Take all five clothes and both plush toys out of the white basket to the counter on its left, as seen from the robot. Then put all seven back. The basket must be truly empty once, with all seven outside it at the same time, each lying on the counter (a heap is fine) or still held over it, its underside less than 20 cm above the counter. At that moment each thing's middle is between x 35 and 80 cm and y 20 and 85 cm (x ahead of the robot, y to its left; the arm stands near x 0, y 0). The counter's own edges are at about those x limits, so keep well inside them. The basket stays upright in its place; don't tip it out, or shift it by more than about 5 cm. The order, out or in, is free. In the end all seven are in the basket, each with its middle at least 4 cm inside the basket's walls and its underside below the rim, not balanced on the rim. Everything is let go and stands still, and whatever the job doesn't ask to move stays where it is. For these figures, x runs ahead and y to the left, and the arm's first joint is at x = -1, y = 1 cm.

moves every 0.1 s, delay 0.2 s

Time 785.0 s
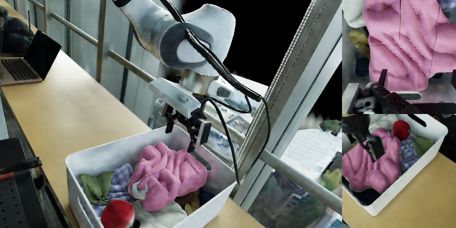C528 R520595375498600499431500572088e427480320

R507536509501503498500
R507530509502503498500
R508525509502503498500
R508522509502503498500
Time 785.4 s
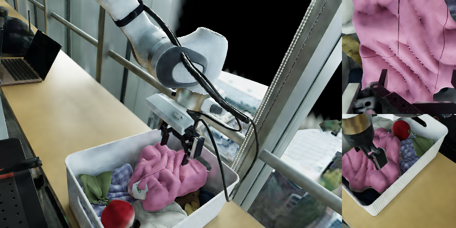C528 R519606374497600498431500572088e430484322

R508520509503503498500
R508517509503503498500
R508516509503503498500
R508515509503503498500
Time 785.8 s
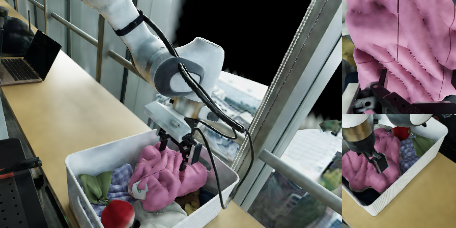C528 R519610374497600497431500572088e431486323

R508516509503503498500
R507513509503503498500
R507513509503503498500
R507513509503503498500
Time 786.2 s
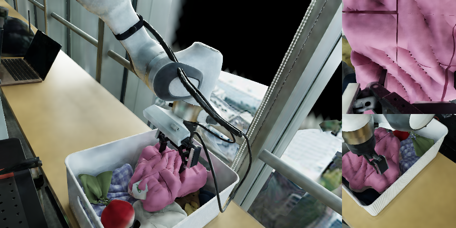C528 R519612374498600497431500572088e432487323

R507512509503503498460
R507511508503503498460
R507511508503503498460
R506511508503503498460
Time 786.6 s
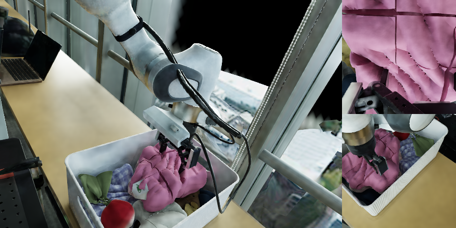C528 R520613375498600497431501572074e432488324

R505510507502503499460
R503507506502502500460
R502503504501501500460
R501501502501501500460
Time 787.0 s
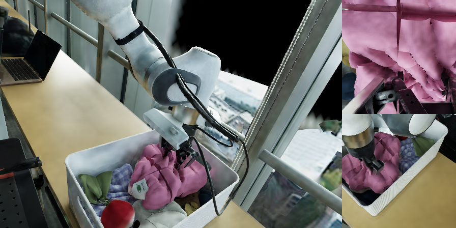C528 R521615376499600499432500574047e433489324

R501500501501500500460
hold
hold
hold
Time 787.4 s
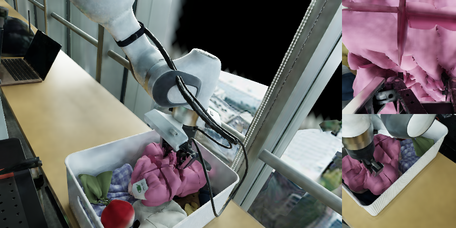C528 R521616377499600500433500574047e433490325

hold
hold
hold
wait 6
R500479499
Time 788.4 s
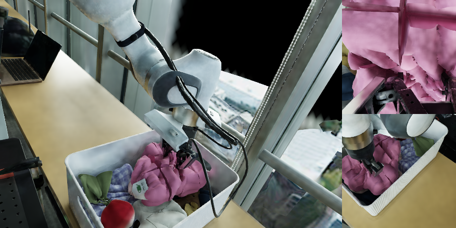C528 R521616377499600500433499574047e433490324

R500458499
R500438499
R498423498
R495417497
